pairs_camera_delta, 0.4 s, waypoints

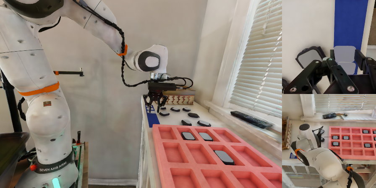R 75 96 646, -6 96 26, -100 -4 -6, 42. Camera 286, 7 -96 -26

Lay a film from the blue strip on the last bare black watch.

position x=+170 y=-16 z=+11 rotation rx=-1.0 ry=+6.6 rz=+2.4 grip=-40
